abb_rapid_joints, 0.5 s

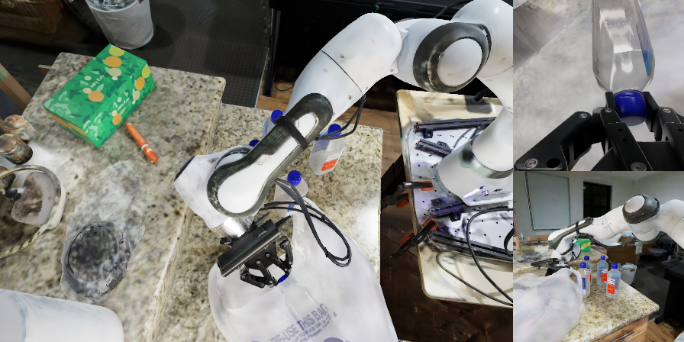R joints -13 61 42 -79 11 98 78, 512 342 34, -67 51 -54, 73 60 -32, 31. Camera 582 451 808, 2 -44 -90, -100 -7 1
MoveAbsJ [-12.7,60.7,41.9,-78.7,11.4,98.0,78.5], vmax, fine, tool0;
g_MoveTo 30.9;

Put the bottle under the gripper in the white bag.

MoveAbsJ [-12.3,60.4,41.2,-79.0,11.3,98.2,79.7], vmax, fine, tool0;
g_MoveTo 0.0;
